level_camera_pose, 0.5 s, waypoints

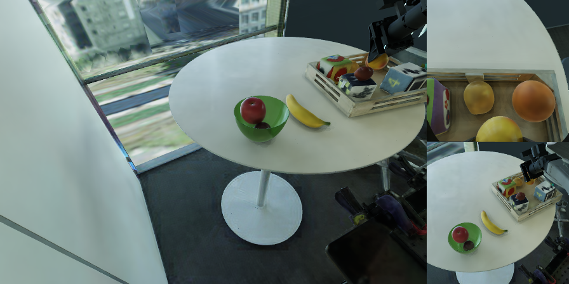R 538 366 708, -5 75 66, 98 -8 17, 55. Camera 457, -7 72 69, 100 9 0
R635592427495575566598492517055

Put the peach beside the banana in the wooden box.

R633599427493579561598494519051
